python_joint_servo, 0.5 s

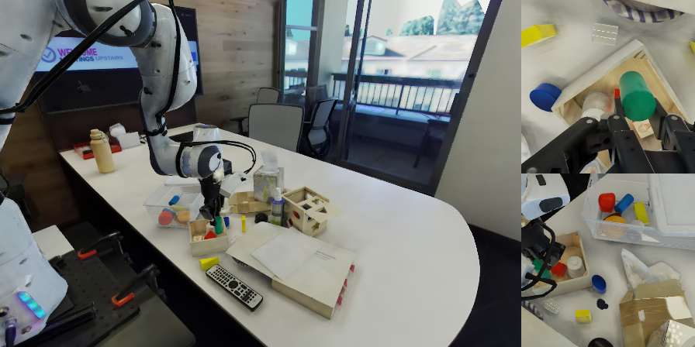R joints -24 37 18 -130 -37 164 -83, 505 7 111, 2 2 -100, -95 -32 -2, 28. Camera 35 -595 647, 70 58 -43, 64 -77 -1
arm.servo_j([-0.417, 0.650, 0.322, -2.277, -0.642, 2.855, -1.456])
arm.gripper.move(0.028)

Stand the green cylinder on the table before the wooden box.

arm.servo_j([-0.447, 0.414, 0.433, -2.574, -0.651, 2.880, -1.495])
arm.gripper.move(0.000)
